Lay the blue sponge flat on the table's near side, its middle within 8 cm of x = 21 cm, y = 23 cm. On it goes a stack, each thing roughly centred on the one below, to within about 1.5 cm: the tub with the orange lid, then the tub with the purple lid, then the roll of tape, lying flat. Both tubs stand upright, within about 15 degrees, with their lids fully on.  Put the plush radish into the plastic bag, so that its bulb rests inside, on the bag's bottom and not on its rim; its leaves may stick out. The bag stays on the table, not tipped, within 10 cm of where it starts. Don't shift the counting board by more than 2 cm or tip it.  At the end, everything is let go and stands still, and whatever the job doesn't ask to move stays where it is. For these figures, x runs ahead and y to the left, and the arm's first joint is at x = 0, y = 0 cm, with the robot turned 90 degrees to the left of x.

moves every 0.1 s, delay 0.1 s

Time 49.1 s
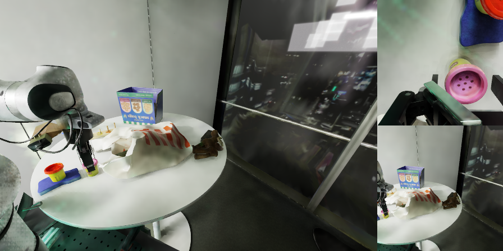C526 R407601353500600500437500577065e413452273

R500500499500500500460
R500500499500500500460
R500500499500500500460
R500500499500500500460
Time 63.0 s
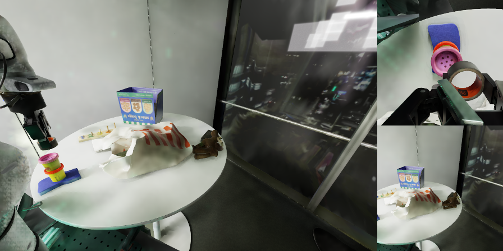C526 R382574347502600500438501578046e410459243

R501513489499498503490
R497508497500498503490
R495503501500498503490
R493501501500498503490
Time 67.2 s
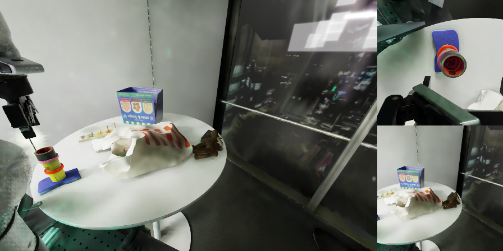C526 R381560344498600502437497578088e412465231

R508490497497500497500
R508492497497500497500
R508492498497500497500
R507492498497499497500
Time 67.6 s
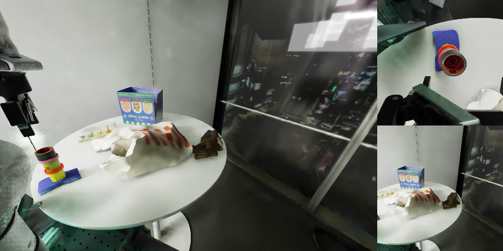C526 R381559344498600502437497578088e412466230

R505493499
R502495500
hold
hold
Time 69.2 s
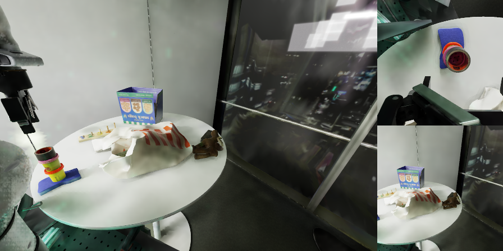C526 R383557344500600499436501577088e412465231

hold
hold
hold
hold
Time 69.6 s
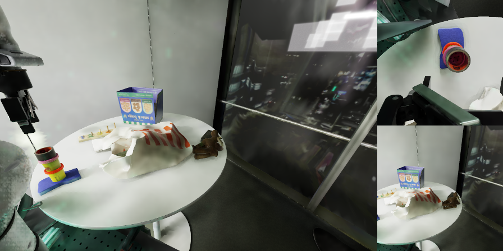C526 R383557344500600499436501577088e412465231

done
